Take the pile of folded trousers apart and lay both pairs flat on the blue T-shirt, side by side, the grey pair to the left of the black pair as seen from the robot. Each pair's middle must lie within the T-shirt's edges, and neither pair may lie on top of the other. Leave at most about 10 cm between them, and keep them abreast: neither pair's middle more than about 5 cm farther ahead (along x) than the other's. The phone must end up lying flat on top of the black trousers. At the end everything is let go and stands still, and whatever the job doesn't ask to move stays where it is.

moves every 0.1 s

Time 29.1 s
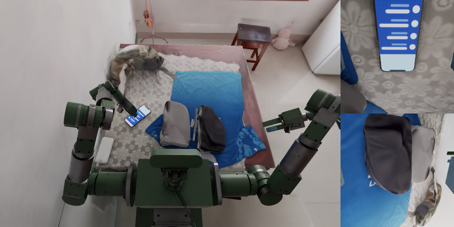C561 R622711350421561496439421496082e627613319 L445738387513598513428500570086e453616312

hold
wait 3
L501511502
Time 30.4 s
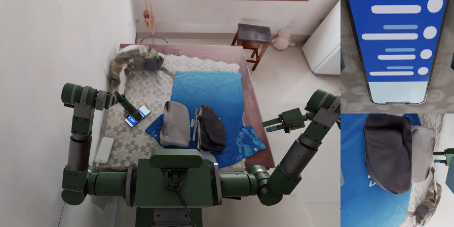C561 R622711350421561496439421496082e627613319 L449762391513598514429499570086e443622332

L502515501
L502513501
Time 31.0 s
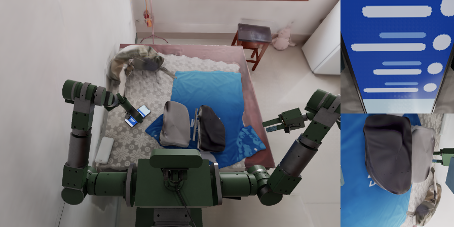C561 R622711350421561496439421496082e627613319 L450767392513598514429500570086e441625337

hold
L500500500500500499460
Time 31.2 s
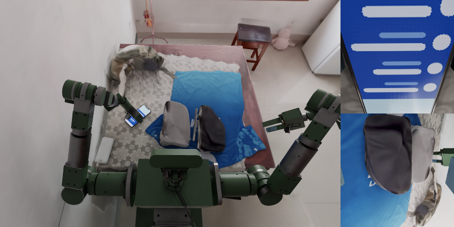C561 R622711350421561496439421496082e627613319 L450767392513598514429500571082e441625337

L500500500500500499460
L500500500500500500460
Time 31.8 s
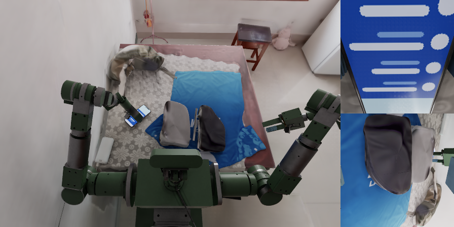C561 R622711350421561496439421496082e627613319 L450764391514598513429500570078e442623334

L515461496501502500490
L528455495501504500490
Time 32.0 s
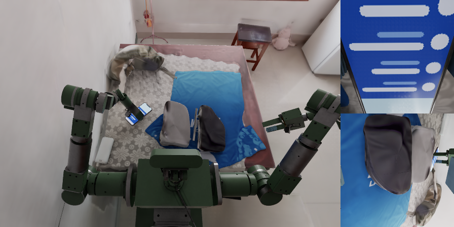C561 R622711350421561496439421496082e627613319 L454755390514598513430500572078e446620326

L537454494501506500490e518487459
L542455493500507500490e513489463
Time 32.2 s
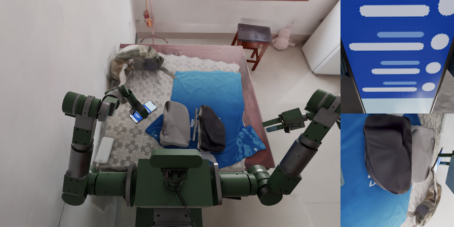C561 R622711350421561496439421496082e627613319 L463745389515598513433500575078e450617318

L548461489500508501490
L552468486501508501490
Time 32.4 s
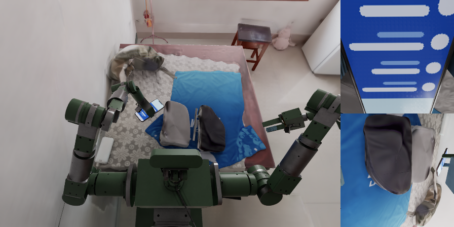C561 R622711350421561496439421496082e627613319 L474737386515598512438500578078e455616311

L554477482501509500490e509496478
L556484479500510500490e503496485
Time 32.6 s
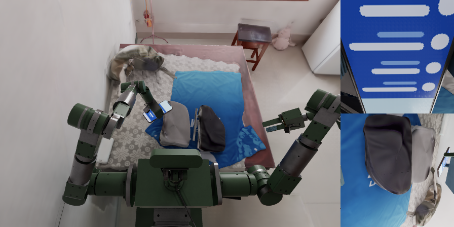C561 R622711350421561496439421496082e627613319 L486733382516598511443500582078e457616306

L556491477500510500490
L557496475500509500490
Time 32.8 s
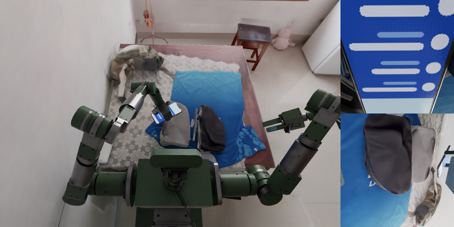C561 R622711350421561496439421496082e627613319 L498731377517598510450500586078e460616303

L557499474500509500490e513505493
L557500474501510500490e509504498
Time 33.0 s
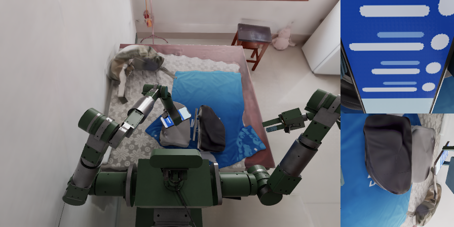C561 R622711350421561496439421496082e627613319 L511731371518598509456500590078e464618301

L556501475500510500490
L554503477500510501490
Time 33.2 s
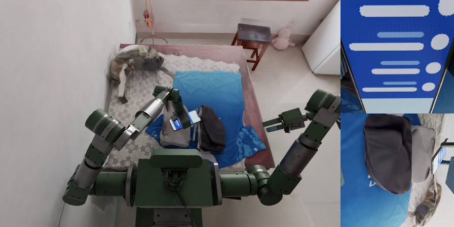C561 R622711350421561496439421496082e627613319 L523730366519598508463499593078e467620301

L552506479500510501490e507509518
L551508481500510500490e498509535
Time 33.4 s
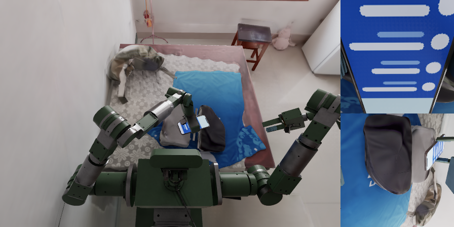C561 R622711350421561496439421496082e627613319 L535732361518598506470499595078e468622305

L549511485500510499490
L546514486500509500490
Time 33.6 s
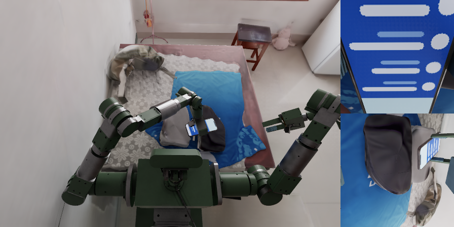C561 R622711350421561496439421496082e627613319 L545734359519598506476499597078e468626315

L543516487499508500490
L540519489499509500490
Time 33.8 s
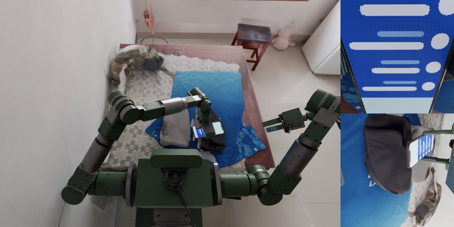C561 R622711350421561496439421496082e627613319 L554737356519598505482499598077e467633329

L527521494499506500490
L517523497499503499490e496556558
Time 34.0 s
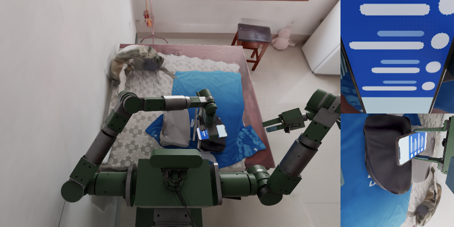C561 R622711350421561496439421496082e627613319 L559742355519598504485499599077e466644343

L507520497
L502518498
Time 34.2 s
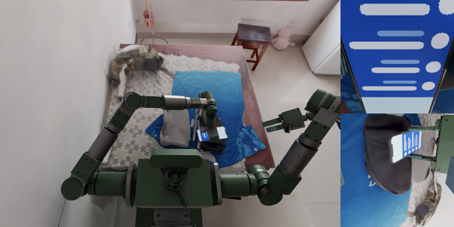C561 R622711350421561496439421496082e627613319 L560746355520598503486500599077e466652350

L500516499
L500516500
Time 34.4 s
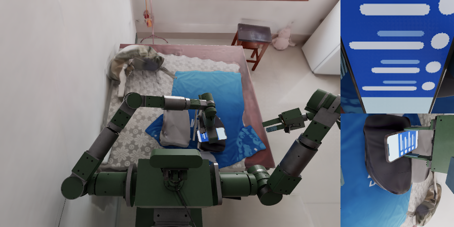C561 R622711350421561496439421496082e627613319 L560749355520598503486500599077e466655352

L500508500
L500502499
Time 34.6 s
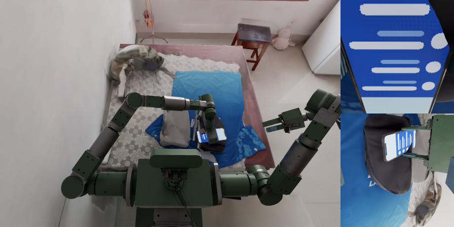C561 R622711350421561496439421496082e627613319 L560751355520598503486500599077e465657353

hold
hold
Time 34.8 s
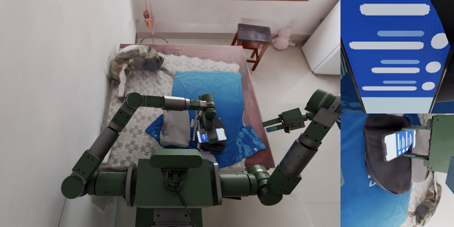C561 R622711350421561496439421496082e627613319 L560751355520598503486500599077e465657353

hold
L500500500500500500514
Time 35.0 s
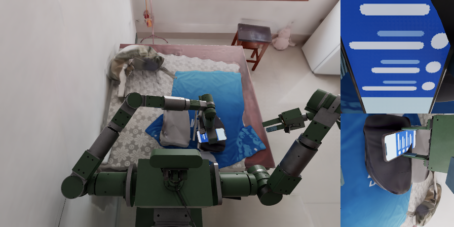C561 R622711350421561496439421496082e627613319 L560751355520598503486500599079e465657353

L500500500500500500509
L500500500500500500506
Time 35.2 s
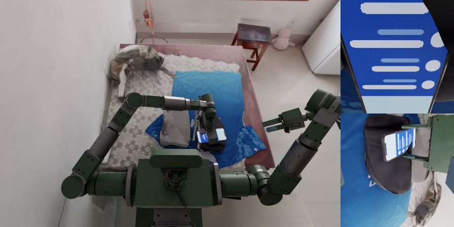C561 R622711350421561496439421496082e627613319 L560751355520598503486500599088e465657353

hold
hold
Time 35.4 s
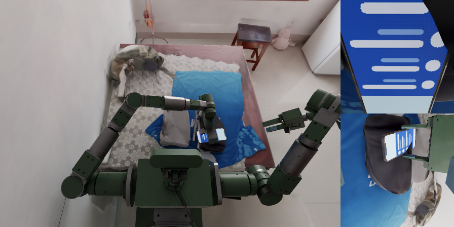C561 R622711350421561496439421496082e627613319 L560751355520598503486500599088e465657353

hold
L500486499
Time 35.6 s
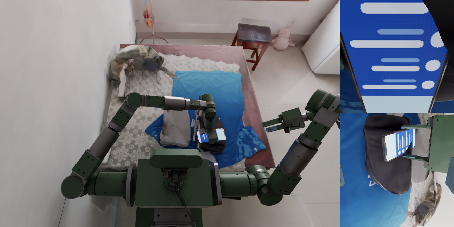C561 R622711350421561496439421496082e627613319 L560750355520598503486500599087e465657353

L499472499
L484462494
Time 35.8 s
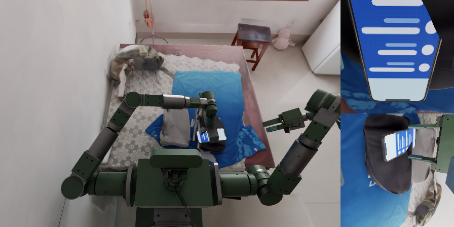C561 R622711350421561496439421496082e627613319 L559743354520598503486500599087e463652352

L469457488e472448481
L460456485e464440473
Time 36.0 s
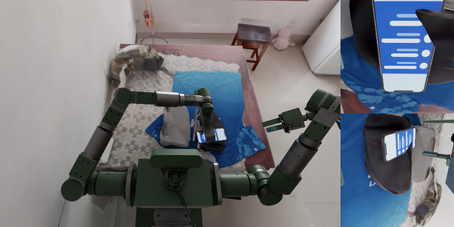C561 R622711350421561496439421496082e627613319 L551733350520598502486501599087e456642348

L454456483
L454459483
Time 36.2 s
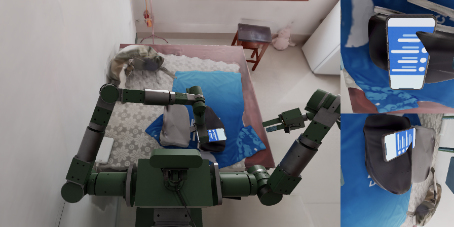C561 R622711350421561496439421496082e627613319 L542725346520598503486500599087e447631344

L456460483e457456469
L467470488e469462465
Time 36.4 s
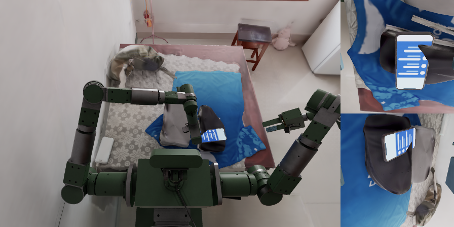C561 R622711350421561496439421496082e627613319 L533717342520598502486501599087e438623338

L478479492
L489490497
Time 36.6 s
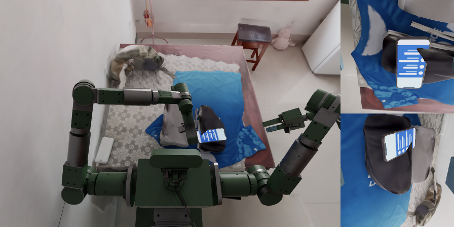C561 R622711350421561496439421496082e627613319 L529713341520598503486500599087e434619334

L497498500e499495493
Le502497494
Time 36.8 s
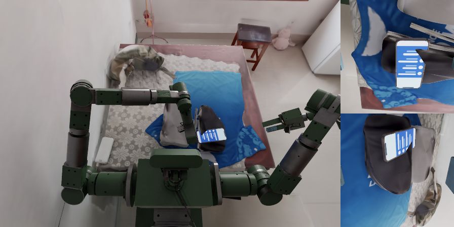C561 R622711350421561496439421496082e627613319 L528713341520598503485500599087e434619333

hold
hold
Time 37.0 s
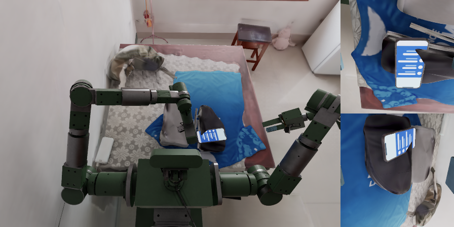C561 R622711350421561496439421496082e627613319 L528713341520598503485500599087e434618333

hold
hold
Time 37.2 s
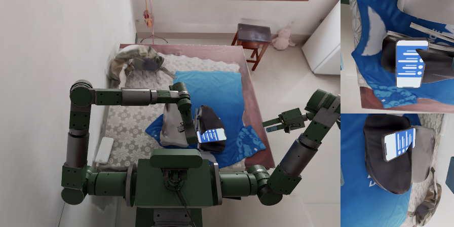C561 R622711350421561496439421496082e627613319 L528713341520598503485500599087e434618333

hold
hold
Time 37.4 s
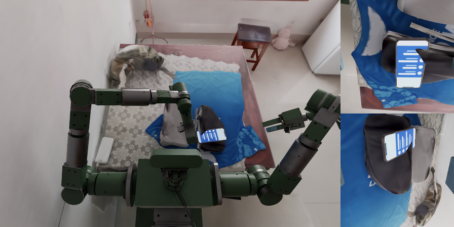C561 R622711350421561496439421496082e627613319 L528713341520598503485500599087e434618333

hold
hold
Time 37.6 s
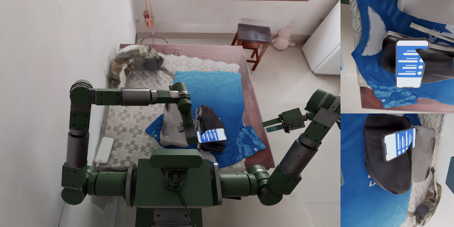C561 R622711350421561496439421496082e627613319 L528713341520598503485500599087e434618333

hold
hold
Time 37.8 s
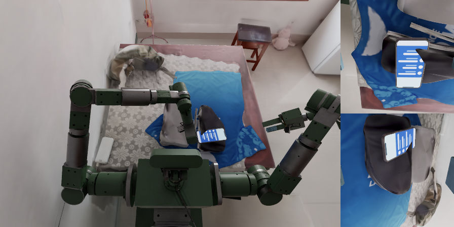C561 R622711350421561496439421496082e627613319 L528713341520598503485500599087e434618333

hold
hold
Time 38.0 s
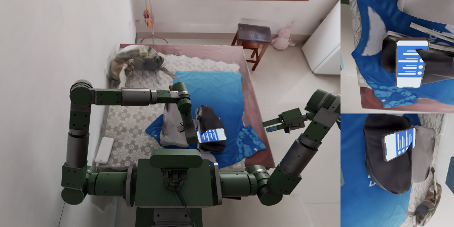C561 R622711350421561496439421496082e627613319 L528713341520598503485500599087e434618333

done
